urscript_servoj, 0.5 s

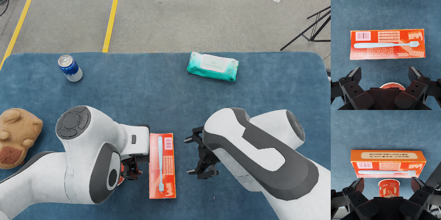R joints 10 -8 1 -156 58 137 4, 365 -80 144, -4 58 -81, -100 -8 -1, 85. L joints -34 -13 11 -160 -24 151 42, 360 70 148, 1 -27 -96, -100 -3 0, 85. Camera 216 -6 859, 39 0 -92, 2 -100 1
servoj([0.1784, -0.1465, 0.0226, -2.7246, 1.0090, 2.3862, 0.0779]) # right
rq_move(1) # right
servoj([-0.5876, -0.2278, 0.1975, -2.7847, -0.4271, 2.6413, 0.7273]) # left
rq_move(0) # left

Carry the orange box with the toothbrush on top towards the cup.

servoj([0.1644, -0.1950, 0.0149, -2.7253, 0.9538, 2.3497, 0.1440]) # right
rq_move(0) # right
servoj([-0.5492, -0.2931, 0.1777, -2.7897, -0.3609, 2.5854, 0.6431]) # left
